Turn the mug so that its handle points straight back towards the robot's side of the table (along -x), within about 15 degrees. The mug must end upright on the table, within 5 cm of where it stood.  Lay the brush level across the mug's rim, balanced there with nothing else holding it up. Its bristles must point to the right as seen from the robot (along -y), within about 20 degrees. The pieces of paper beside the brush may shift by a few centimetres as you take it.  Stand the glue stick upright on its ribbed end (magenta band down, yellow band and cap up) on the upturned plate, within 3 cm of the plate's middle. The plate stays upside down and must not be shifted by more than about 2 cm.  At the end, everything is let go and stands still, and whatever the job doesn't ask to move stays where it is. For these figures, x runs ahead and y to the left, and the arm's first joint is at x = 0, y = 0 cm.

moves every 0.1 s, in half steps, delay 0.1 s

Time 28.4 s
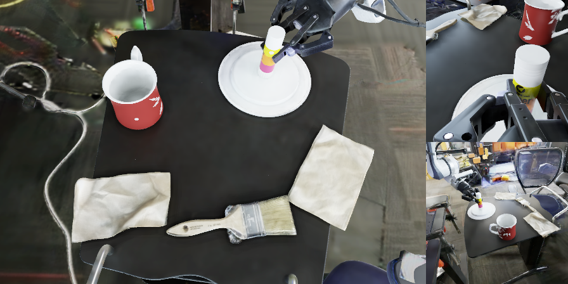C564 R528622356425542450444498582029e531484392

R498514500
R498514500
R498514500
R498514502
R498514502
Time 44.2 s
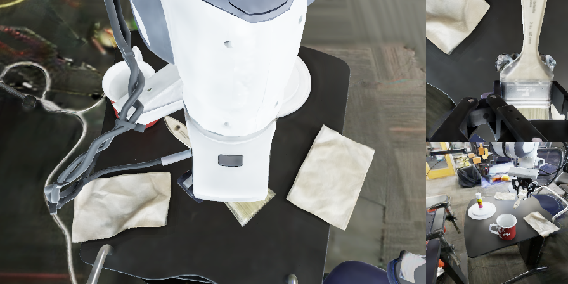C564 R505618293502600501577498564059e477483384

R456464562498558504490
R456464562498558504490
R456464560498558502490
R456464560500558502490
R458464561500558502490
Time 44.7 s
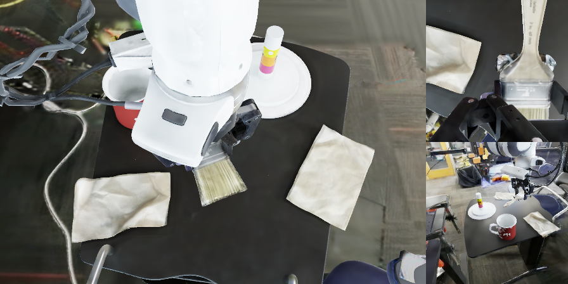C564 R498615300501600500595499532059e477475388

R458466561498558502490
R458466561498556504490
R458468561498556504490
R460468561498558504490
R463468559498558504490
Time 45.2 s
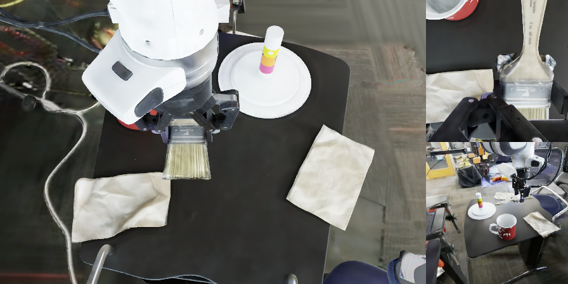C564 R491613307501600500600499496059e477468393

R463470559498558504490
R465470559498558504490
R465472559498558504490
R465472559498558502490
R465472559498558502490
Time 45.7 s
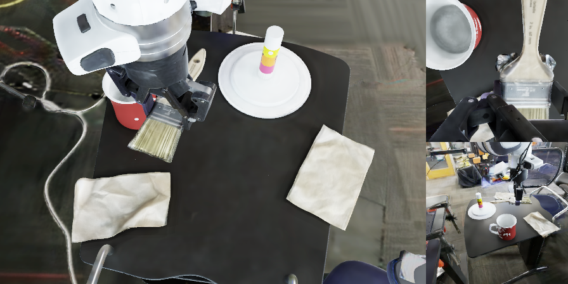C564 R484611315500600500590500456059e479462398

R465474559498556502490
R465476559498556504490
R465478557498558504490
R467480557498558504490
R467482557498558502490
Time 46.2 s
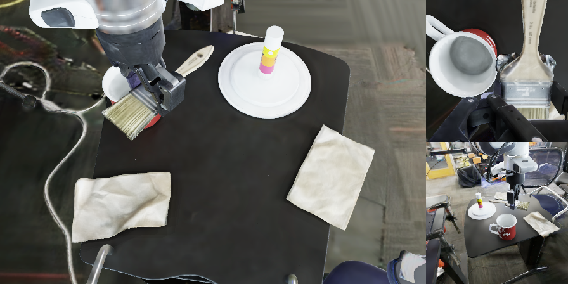C564 R476610323499600500568500427059e480459401

R467482557498558502490
R467486555498558502490
R469488555498558502490
R471494554498558502490
R473500552498558502490
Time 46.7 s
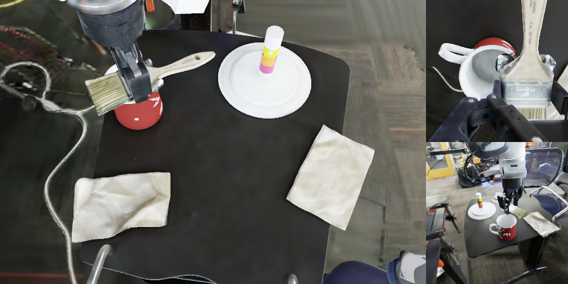C564 R470610330499600500540501408059e481457403

R476508548498558502490
R480514542498554502490
R487510533498540502490
R494514524498534502490
R499518516498530502490
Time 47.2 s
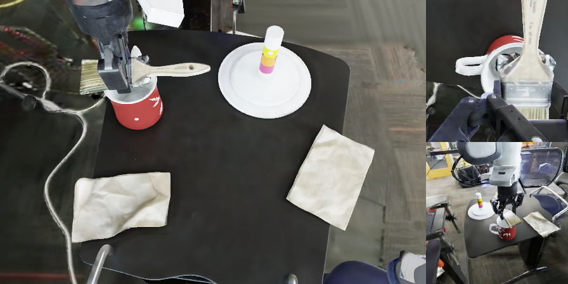C564 R465613336498600501508501400059e482457403

R499516512498522502490
R501518510498514502490
R499518508500508500490
R499520506
R498520504
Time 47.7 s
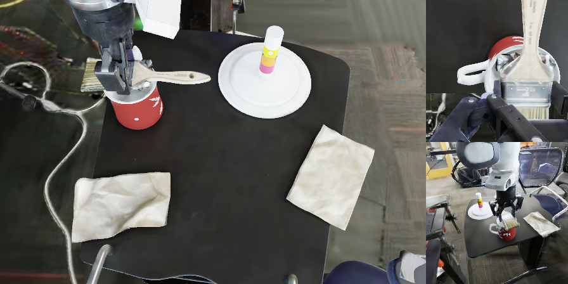C564 R465616337498600501498501400059e482458401

R498520502
R498518500
R498512500
R498508498
R498504498
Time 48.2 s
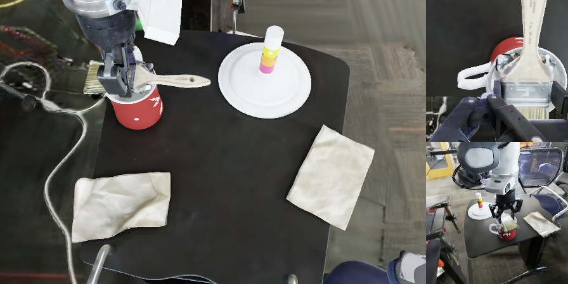C564 R465619338499600501497501400059e482460399

R498504500
R498504500
R498504500
R498504500
R500504502
R500504502
R500504502
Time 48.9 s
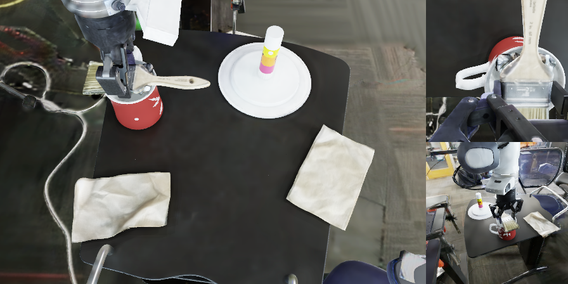C564 R465619337498600501496500400059e482460399

R500504502
R500504502
R500504502500498502514
R500504504500498502511
R500504504500498500512
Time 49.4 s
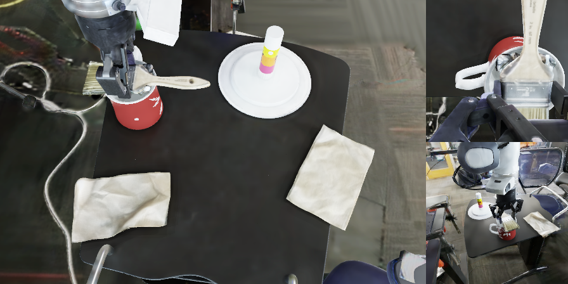C564 R465619337498600500496500400064e482460399

R500502504500498500505
hold
R500498502
R500498502
R500498502
R500498502
R500498502
R500498502
R500480502
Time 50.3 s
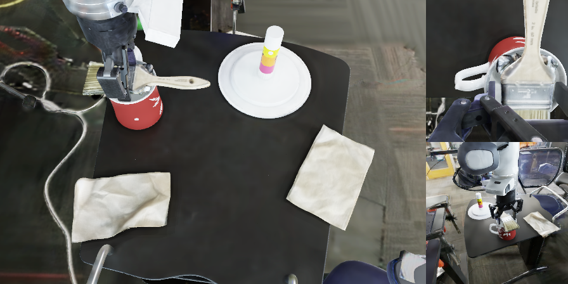C564 R465620337498600500497500400070e483460399

R500464502
R500430502
R500400504
R501376510502502500518
R505362514502500500518
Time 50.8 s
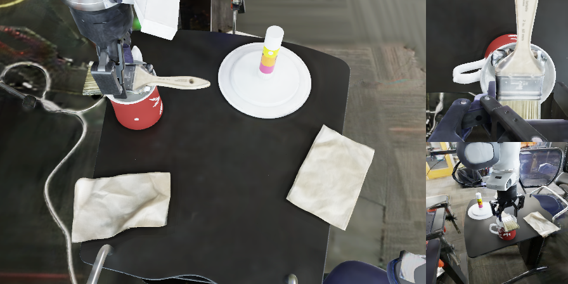C564 R464612335498600499497499400072e483456404

R506376519504500500515
R508396521504500500506
R508432523
R506462521
R504480520
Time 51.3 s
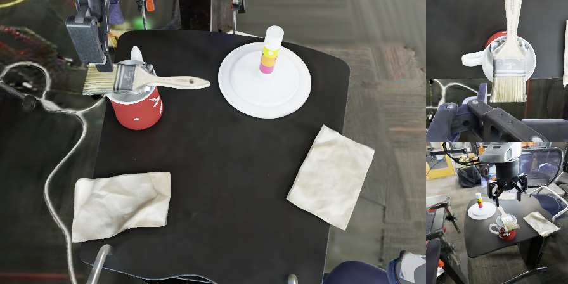C564 R465596335498600498497498400088e485448415

R503488516
R501488514
R499488510
R501486508
R501488506
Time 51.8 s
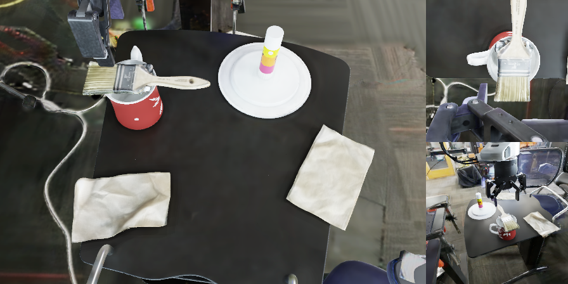C564 R465596337498600500498500400088e486447416

R502492504
R502496502
hold
hold
hold
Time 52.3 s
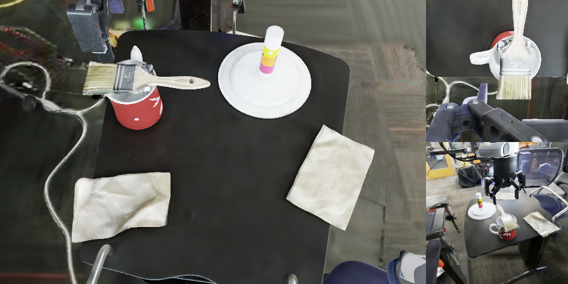C564 R465594338498600500497500400088e486446418

hold
hold
hold
hold
hold
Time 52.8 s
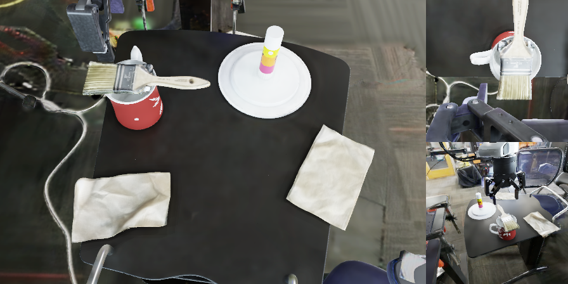C564 R465594338498600500497500400088e486446418

hold
hold
hold
hold
hold
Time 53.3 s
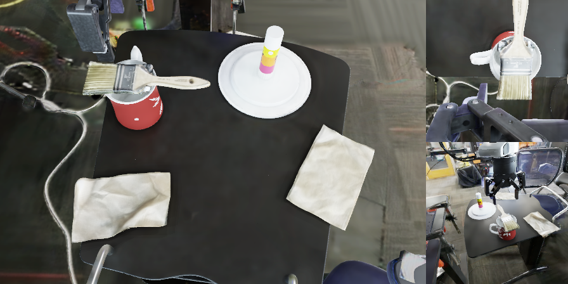C564 R465594338498600500497500400088e486446418

hold
hold
hold
hold
hold
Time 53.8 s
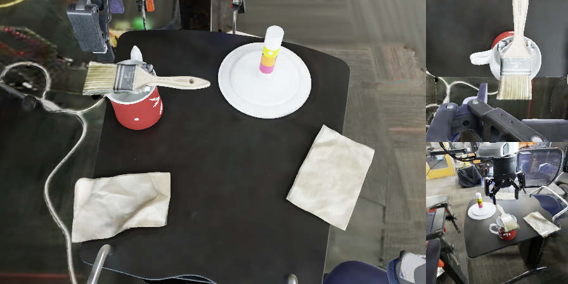C564 R465594338498600500497500400088e486446418

done
